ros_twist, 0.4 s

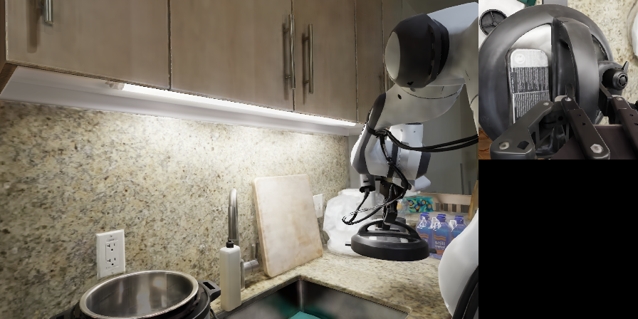R 391 -609 232, 30 -33 -89, 34 -84 43, 27. Camera 39 402 439, 71 -70 1, -70 -71 -2

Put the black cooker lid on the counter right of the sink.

twist: {linear: {x: -0.004, y: -0.100, z: -0.061}, angular: {x: -0.01, y: 0.01, z: -0.16}}
gripper: {position: 0.000}
